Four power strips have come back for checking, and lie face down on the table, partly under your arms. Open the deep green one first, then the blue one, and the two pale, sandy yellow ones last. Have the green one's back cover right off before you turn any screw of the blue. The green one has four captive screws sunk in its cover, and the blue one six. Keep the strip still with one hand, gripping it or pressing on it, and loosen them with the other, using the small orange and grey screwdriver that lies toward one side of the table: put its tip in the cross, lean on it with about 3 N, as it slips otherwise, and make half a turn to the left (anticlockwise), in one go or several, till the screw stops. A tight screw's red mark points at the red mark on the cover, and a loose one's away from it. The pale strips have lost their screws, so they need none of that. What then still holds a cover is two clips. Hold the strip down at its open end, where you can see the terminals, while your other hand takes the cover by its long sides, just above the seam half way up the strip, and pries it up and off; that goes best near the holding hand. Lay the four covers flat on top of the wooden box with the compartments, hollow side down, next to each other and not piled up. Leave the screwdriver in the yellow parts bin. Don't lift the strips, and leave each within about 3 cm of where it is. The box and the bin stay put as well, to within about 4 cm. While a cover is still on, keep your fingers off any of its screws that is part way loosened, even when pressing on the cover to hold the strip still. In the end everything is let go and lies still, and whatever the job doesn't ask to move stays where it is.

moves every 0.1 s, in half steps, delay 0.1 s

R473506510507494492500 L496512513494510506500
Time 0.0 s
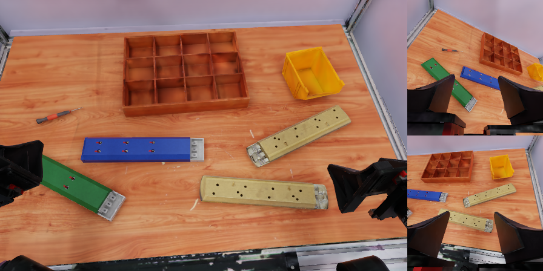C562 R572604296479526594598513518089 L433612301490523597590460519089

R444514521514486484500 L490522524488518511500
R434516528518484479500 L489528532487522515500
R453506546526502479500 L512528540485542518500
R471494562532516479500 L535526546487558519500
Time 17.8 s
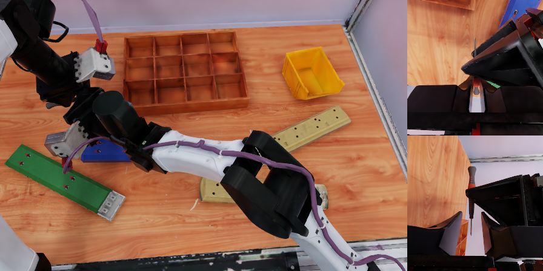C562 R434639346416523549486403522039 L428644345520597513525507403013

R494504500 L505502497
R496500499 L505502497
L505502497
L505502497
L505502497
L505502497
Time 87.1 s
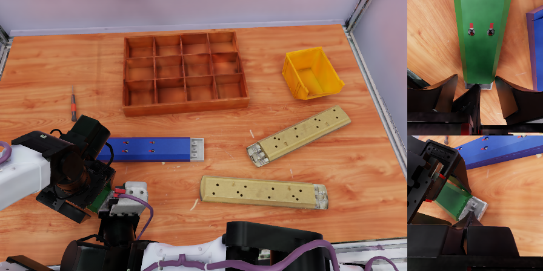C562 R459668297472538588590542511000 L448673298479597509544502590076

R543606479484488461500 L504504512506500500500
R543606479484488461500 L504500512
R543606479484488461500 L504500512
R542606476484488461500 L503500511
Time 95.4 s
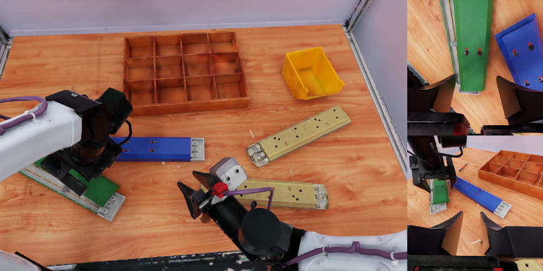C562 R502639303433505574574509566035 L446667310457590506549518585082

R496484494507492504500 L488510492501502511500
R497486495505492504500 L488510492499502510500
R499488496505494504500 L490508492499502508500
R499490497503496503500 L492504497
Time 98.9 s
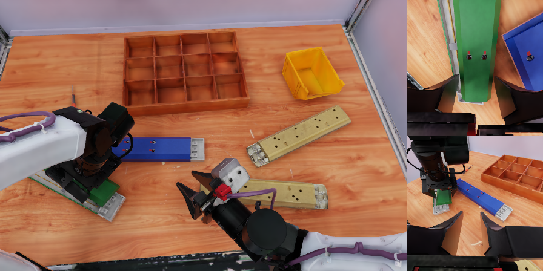C562 R502637302431502572572508569035 L444674307455589507550519585063

L500500500500500500460
L500500500500500500460
L500500500500500500460
R495500509509488492500 L500480500
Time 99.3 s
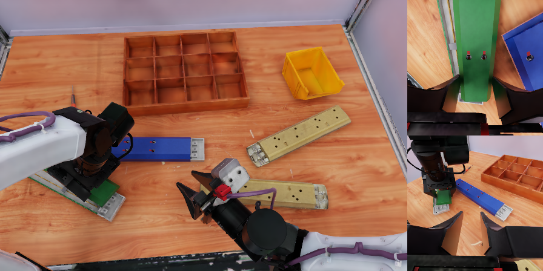C562 R502637302431502572572508569035 L444674307455589507550519585063

R491500516518478485500 L500460500
R485502520527470477500 L499430502510500495490
R478500516530464474500 L501404504520500492490
R473492504528466480500 L498410506522500492490
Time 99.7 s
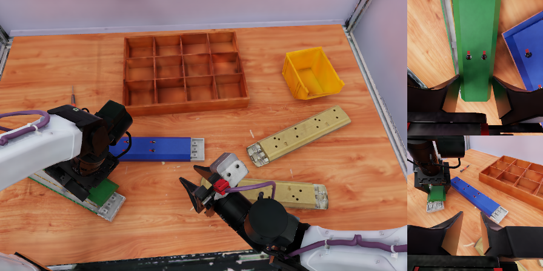C562 R502640307426505567567496574035 L445666307459590513551511585063

R469482504528464484500 L503414524522508492490
R468482506530462485500 L508426540516516495490
R472486508528466486500 L511438548514518496490
R472486508528464484500 L518452567511526497490
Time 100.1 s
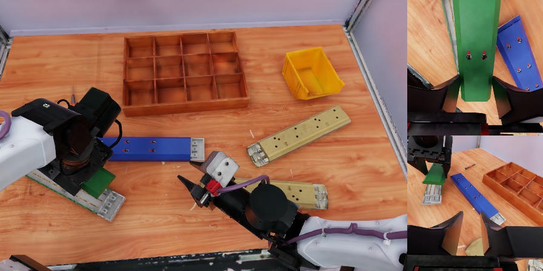C562 R499640309418505557556483581035 L447656311464591522557502582063

R471482505530462485500 L521464581509532499490
R473482506530464487500 L521474587508534501490
R475488506528464486500 L526484599508538503490
R473496504528462484500 L530486607508540503490
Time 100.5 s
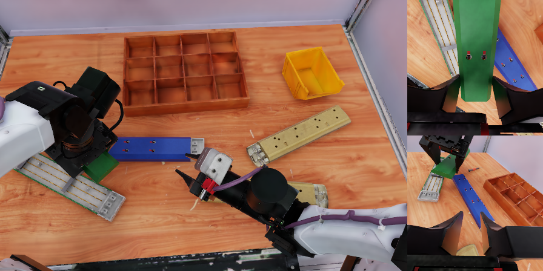C562 R497638311413505548545472584035 L449653318468591527568502574063

R475494504528462486500 L528484604508538501490
R477494507529462489500 L530482611511538499490
R477494505529460489500 L532480614511540499490
R477494505527462490500 L530482607511538499490
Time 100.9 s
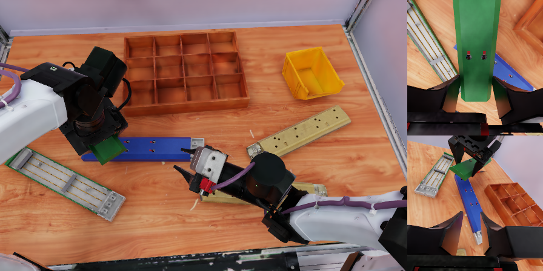C562 R494638314407506535529459586035 L454653331474591533581502558063

R477492505528460491500 L532482612513540500490
R478492503528458491500 L534482613513540500490
R480496502526460492500 L532480608513538500490
R480500502526460492500 L533478616513538498490
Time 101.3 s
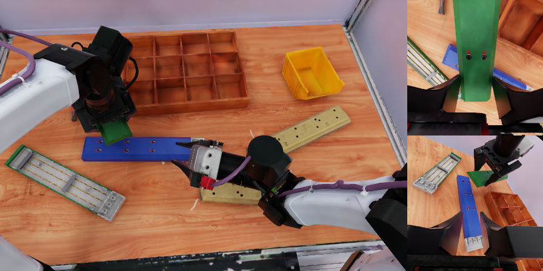C562 R492637316403507523517449584035 L458652341480591537590502544063

R480500502528458492500 L533478616513540498490
R482502503526462492500 L530478611513538498490
R484500505526460492500 L532484612511540497490
R484502503527458494500 L532490612511540497490
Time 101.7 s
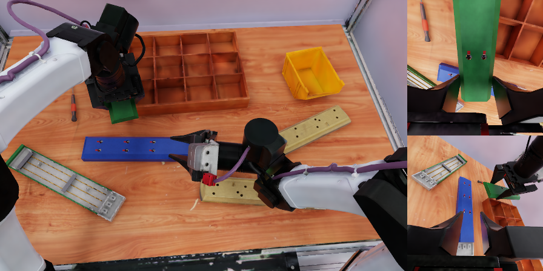C562 R490637318401508510503439579035 L461651353487590541596502526063

R487504502523460495500 L530492605511536497490
R488510504525458496500 L520516587506526496490
R487510500525458496500 L511532567503518497490
R487506500522462497500 L507534555503512497490
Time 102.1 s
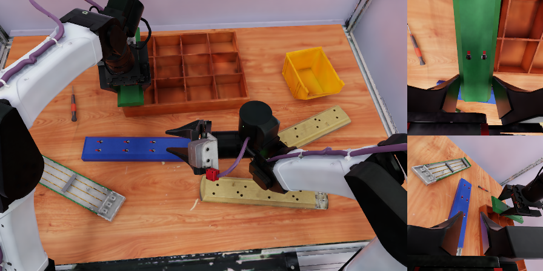C562 R488637321401510496490430571035 L464654363494591542599501512063

R489508503525458500500 L504534546504506495490
R488510504527456501500 L507524542506504494490
R493510502521462501500 L508506545513500494490
R496512501518462502500 L508504545515500492490
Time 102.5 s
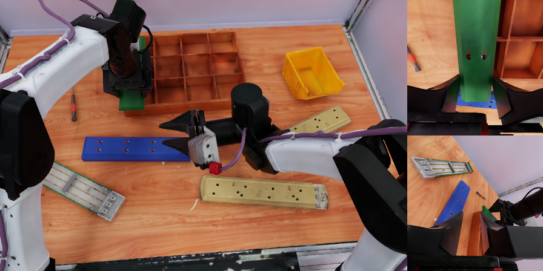C562 R486637324402511481480420556035 L464661363494593537600503509063

R496510492515462505500 L507502542515498494490
R494510498515462505500 L508506540515498494490
R500512494509470505500 L505508535512498496490
R501510490507472504500 L504510533510498495490
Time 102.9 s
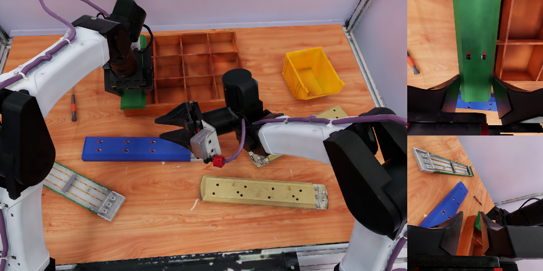C562 R484638327405512471475415546035 L464661365495592539600501509063

R502510488506472506500 L503512530509498497490
R499508496508470507500 L501514528508498496490
R501508498508470507500 L501516528508498496490
R505508491501476504500 L501514528508498496490
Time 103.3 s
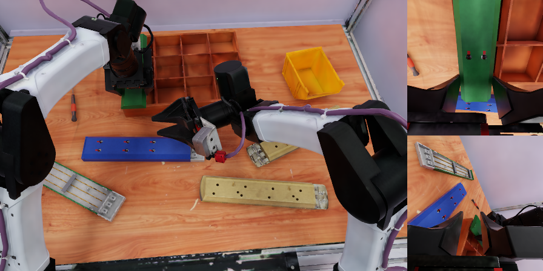C562 R483638329408513463473410535035 L464661365495592539600501509063

R511510480495482503500 L501512528508498496490
R514512471489486503500 L501510528509498497490
R513508475487488502500 L501508528509498497490
R509502480488490504500 L502508526508498496490
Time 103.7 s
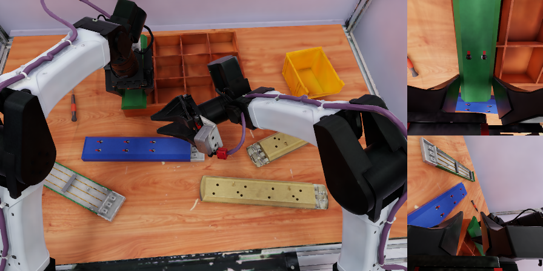C562 R483640328410515460471410532035 L465662366496591540600501509063

R508498484488490504500 L502504520505500497490
R506496487490492505500 L503498511
R505496491492494504500 L503494505
R504496495495498503500 L502494501
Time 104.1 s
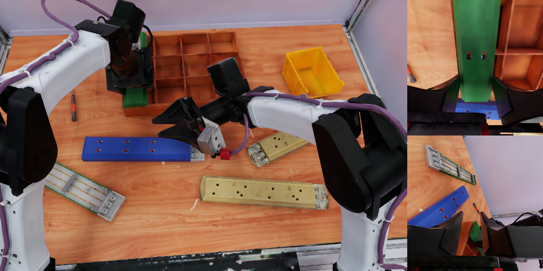C562 R484640327411512456471411535035 L464664368496591542600500510063

R501496498 L502494501
L502494501
L502494501
L502494501
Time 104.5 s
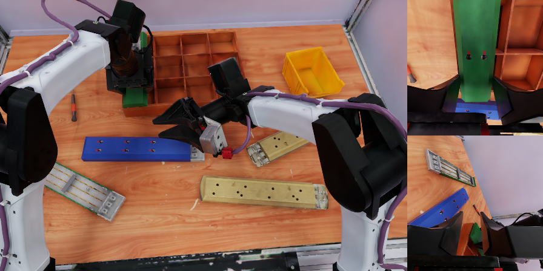C562 R484639327411510455472411536035 L464664368496591542600500509063

L502494501
L500494500
hold
hold
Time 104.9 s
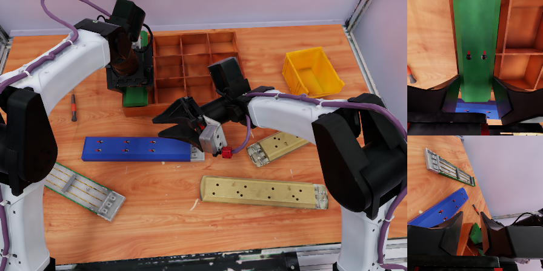C562 R484640327411510456472411536035 L465663368497591542600499509063

hold
hold
hold
hold
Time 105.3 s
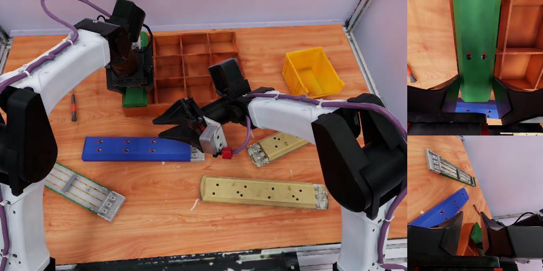C562 R484640327411510456472411536035 L465663368497591542600499509063

hold
L499498502502498501519
L500498500502498501519
L500498500502498501518
hold
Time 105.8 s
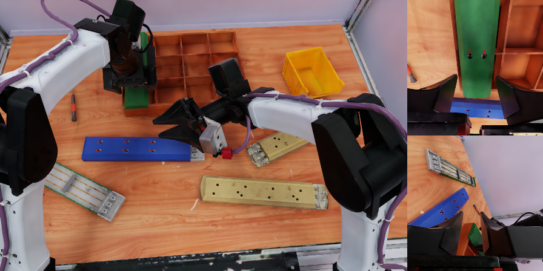C562 R484640327411510456472411536035 L465663368497591542600499509081

hold
hold
hold
L501476498
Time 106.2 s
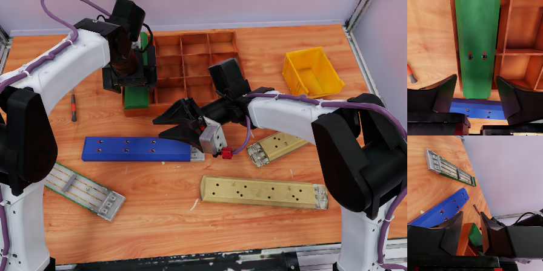C562 R484640327411511456472411536035 L464663369496590543600500509081

L499454496
L499420489
L501400479
L478406459494498500500
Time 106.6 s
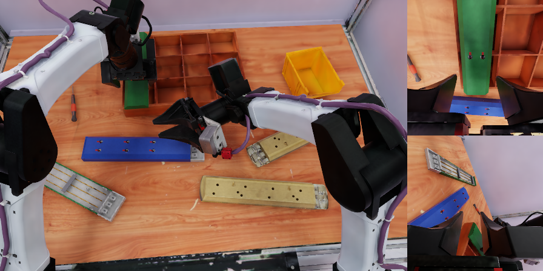C562 R484640327411511456471411536035 L465655371497589545600499509081

L453416444489496501500
L427456446487496500469
L412490460487496500469
L404526472486496497477
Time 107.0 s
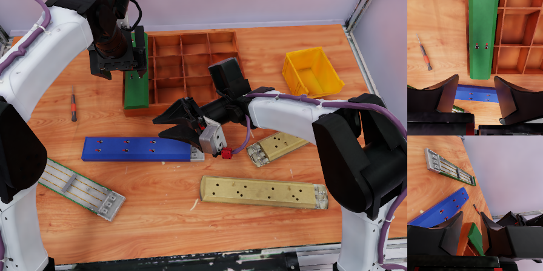C562 R484640327411511456472411536035 L455645366494590543599500514051

L409548476484498499500
L419550483487500496500
L427540490491502495500
L426536494494504494500
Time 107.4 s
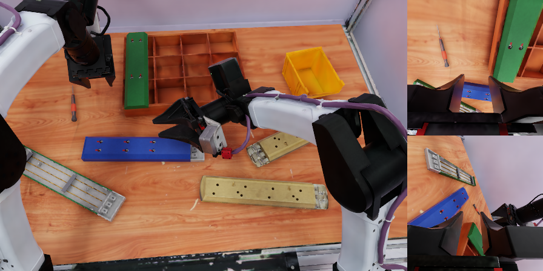C562 R484640327411511456472411536035 L441653364491593536598502519050

L424532494496504494500
L425534492496504494500
L431540492494504494500
L441538493494504494500
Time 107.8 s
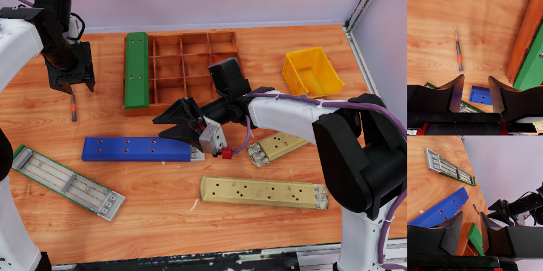C562 R484640327411511456472411536035 L429657363491594534598502521050

L451540494496504494500
L465544492494506494500
L480552489492506493500
L492552491492508493500
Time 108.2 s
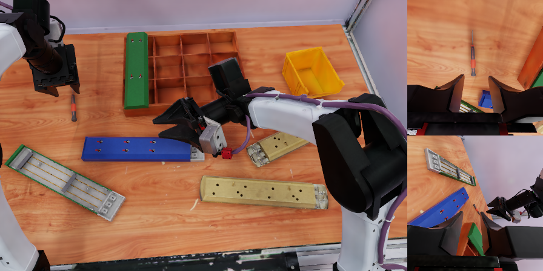C562 R484640327411511456472411536035 L421659364490593535597502523050

L501556490492506493500
L504558489489506494500
L504558489489506494500
L503556491491506495500
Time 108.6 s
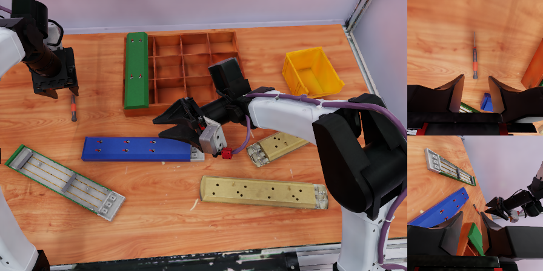C562 R484640327411511456472411536035 L420662364491593535598501522050

L502556488492504493500
L503554486492504493500
L502546488492504493500
L502540488491504495500
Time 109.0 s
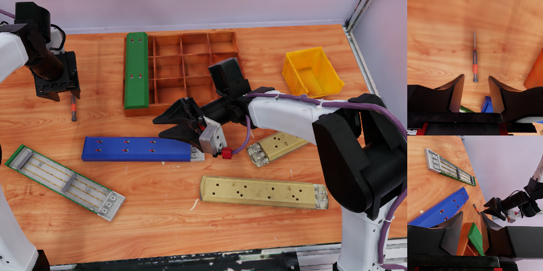C562 R484640327411511456472411536035 L420665364491593535598501522050

L504536489489504494500
L504536487489504494500
L503536486489504494500
L503534486489504494500
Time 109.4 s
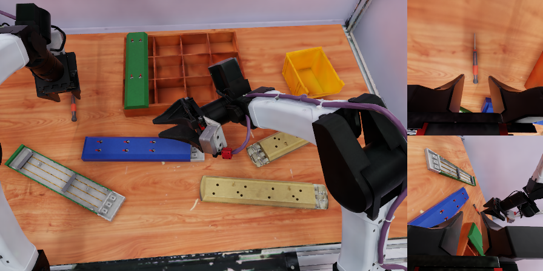C562 R484640327411511456472411536035 L420666364491593535598501521050

L503528486491504495500
L502520488493502496500
L503510491
L504502495
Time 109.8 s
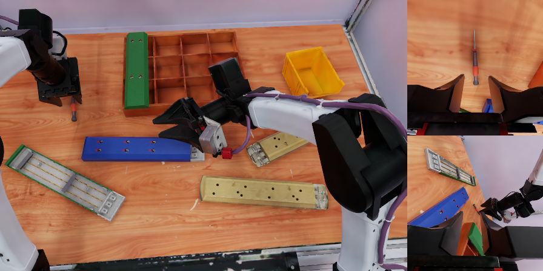C562 R484640327411511456472411536035 L420669363494594532598500520050

L501502496
L501502496
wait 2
L497508503500496500500
L492516510500492500500
L492514510500492500500
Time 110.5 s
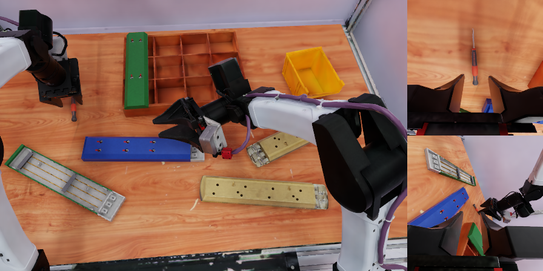C562 R484640327411511456472411536035 L421671362494595531598500520050

L492518510500492500500
L494512511504492501500
L496506513506494502500
L496510511506494502500
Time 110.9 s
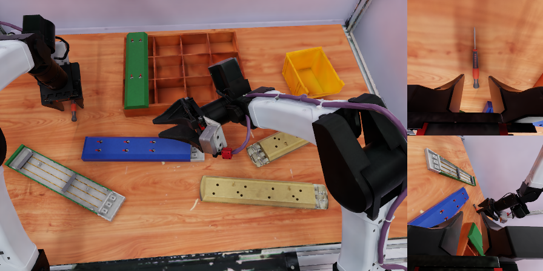C562 R484640327411511456472411536035 L420673362494595529598500521050

L495512509506494502500
L496514507506494502500
L496512507506494502500
L494510511506494502500
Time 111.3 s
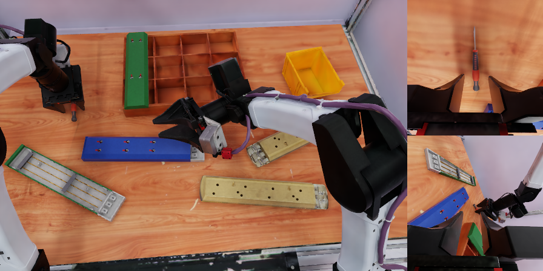C562 R484640327411511456472411536035 L420676361494596529598500521050

L496504513506494502500
L496500513506494502500
L496500511506494502500
L494500511504494501500
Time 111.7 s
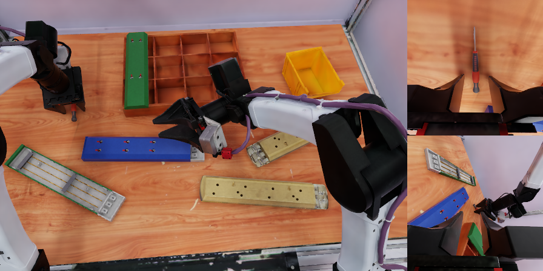C562 R484640327411511456472411536035 L420676362494595530598500521050

L495500509504494501500
L495498509504494501500
L497498509504496501500
L497498509
